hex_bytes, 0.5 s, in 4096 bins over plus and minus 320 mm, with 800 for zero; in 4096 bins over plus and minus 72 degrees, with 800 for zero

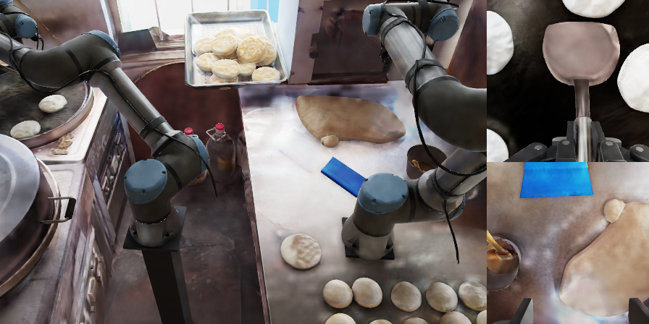R 471 799 1142, -3 100 5, -64 -6 77, 86. L -861 1003 1468, -9 100 4, 75 9 -66, 17. Camera 1102, 0 71 70, 100 0 0

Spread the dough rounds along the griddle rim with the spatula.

8008008008008008000497A46FA74485B5DFAE0FF4
